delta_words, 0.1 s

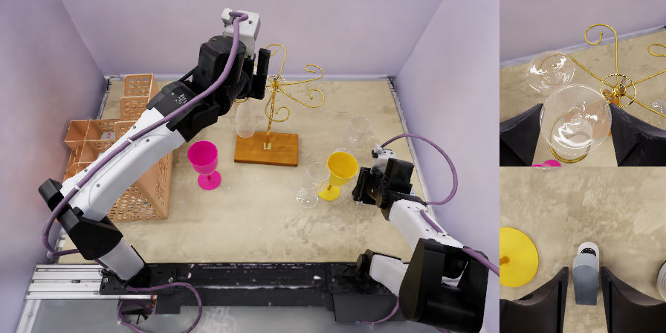R 351 830 370, 0 77 64, 99 9 -11, 35. L -9 473 503, 27 30 91, 96 0 -28, 70. Camera 859, 0 88 48, 100 0 0

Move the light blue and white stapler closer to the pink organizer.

R down 3 near 2 tipnear 1 close 27 L left 8 away 4 tipaway 1 cw 1 close 18
